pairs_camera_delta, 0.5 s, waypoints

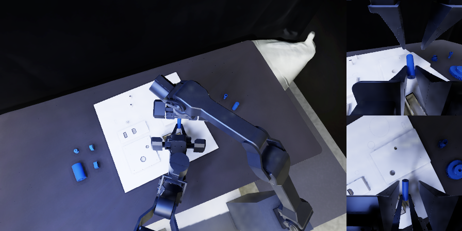R 29 -7 755, 1 12 99, 100 5 -2, 33. L 20 42 771, 5 -84 55, 100 4 -2, 11. Camera 799, 0 -39 -92

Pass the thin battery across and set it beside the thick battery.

R: position x=+0 y=+0 z=+0 rotation rx=+0.0 ry=-0.1 rz=+0.0 grip=+1 | L: position x=-198 y=+25 z=-7 rotation rx=-7.0 ry=-7.6 rz=-14.4 grip=-5
